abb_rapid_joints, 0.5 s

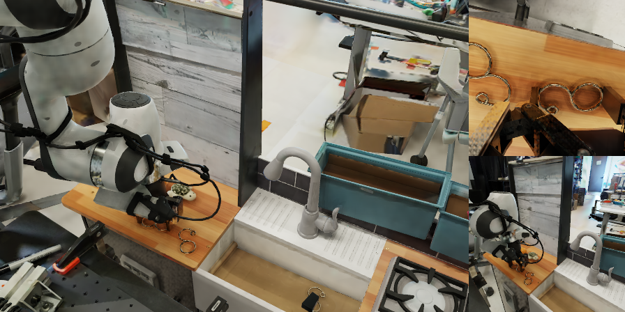R joints 21 54 0 -117 2 174 0, 506 191 119, 3 2 -100, -32 95 1, 70. Camera 80 -349 882, 61 45 -65, 60 -80 0
MoveAbsJ [20.5,53.8,-0.2,-117.3,1.7,173.8,0.0], vmax, fine, tool0;
g_MoveTo 69.9;

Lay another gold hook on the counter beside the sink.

MoveAbsJ [20.8,53.8,-0.4,-117.3,0.0,174.9,1.5], vmax, fine, tool0;
g_MoveTo 88.1;
